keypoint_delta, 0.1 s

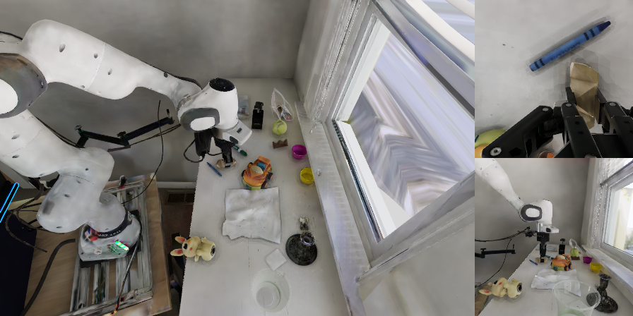R -40 704 557, 1 100 0, -20 0 98, 22. Camera 720, 0 77 63, 100 0 0

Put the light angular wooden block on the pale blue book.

R502461507493500523501500479
